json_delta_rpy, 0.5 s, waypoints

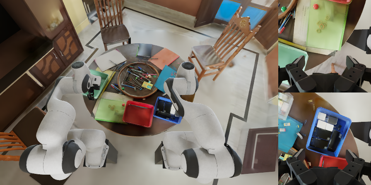R 339 -295 323, 2 -2 -100, -100 0 -2, 85. L 330 308 309, -1 -3 -100, -100 -2 1, 85. Camera -191 -30 1257, 50 1 -87, 2 -100 1

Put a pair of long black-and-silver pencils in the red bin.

{"right": {"position": {"x": 173.2, "y": 125.4, "z": -10.9}, "rotation": {"roll": -3.1, "pitch": -0.9, "yaw": -10.6}}}
